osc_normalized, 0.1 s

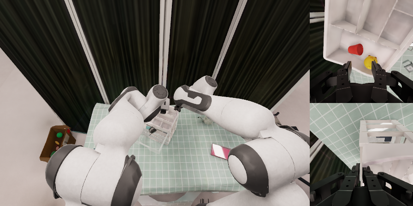R 561 -81 248, 22 37 -90, -88 48 -1, 5. L 545 97 257, 37 19 -91, -92 15 -35, 40. Camera -45 71 1073, 62 -2 -79, -3 -100 0

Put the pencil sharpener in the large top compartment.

[0.000, 0.000, 0.000, 0.000, 0.000, 0.000, 1.00, -0.002, 0.002, 0.004, 0.007, -0.011, 0.003, 0.05]
